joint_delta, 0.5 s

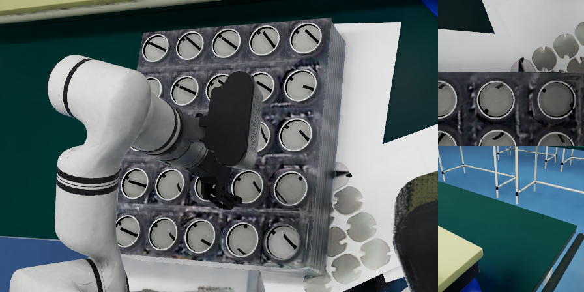R joints 12 116 -44 -115 -132 -92 147, 430 -317 200, 79 23 -58, 28 -96 1, 62. L joints -38 -83 91 97 117 119 -106, 308 282 134, 0 0 -100, -94 35 -1, 57. Camera -5 1 936, 39 32 -87, -20 -89 -42

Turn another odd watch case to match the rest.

L628579511658412464486501
